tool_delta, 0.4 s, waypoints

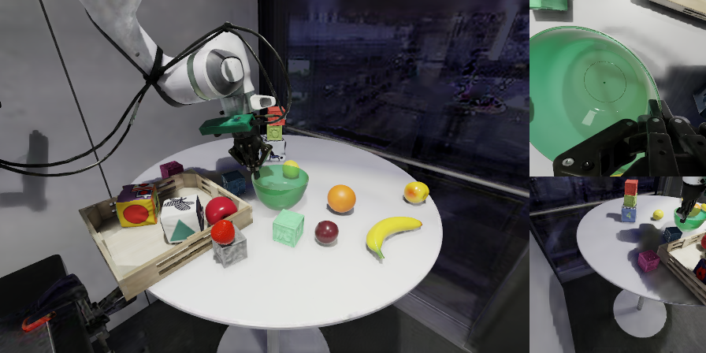R -28 328 610, 19 98 -10, -87 22 44, 3. Camera 401, 0 48 88, 100 1 0

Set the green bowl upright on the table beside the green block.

R500500500500500500540
